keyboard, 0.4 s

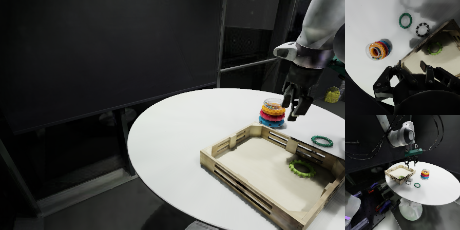R 357 297 541, 3 98 19, -17 19 -97, 66. Camera 436, -3 47 88, 100 5 0

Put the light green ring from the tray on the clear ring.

> a6 f53 s63 k6 q6 j1 z17
